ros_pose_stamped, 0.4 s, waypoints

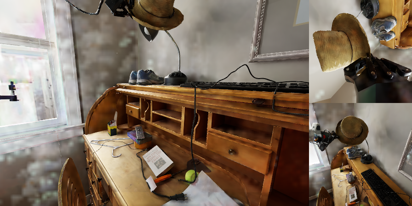R 707 -143 770, 93 27 -24, -36 65 -67, 4. Camera 239 -661 458, 77 61 -18, 62 -78 1
pose: {position: {x: 0.7073, y: -0.1430, z: 0.7700}, orientation: {x: -0.390, y: 0.684, z: -0.145, w: 0.599}}
gripper: {position: 0.0045}

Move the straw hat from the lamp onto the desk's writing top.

pose: {position: {x: 0.5920, y: -0.1009, z: 0.7147}, orientation: {x: -0.301, y: 0.785, z: -0.196, w: 0.505}}
gripper: {position: 0.0000}
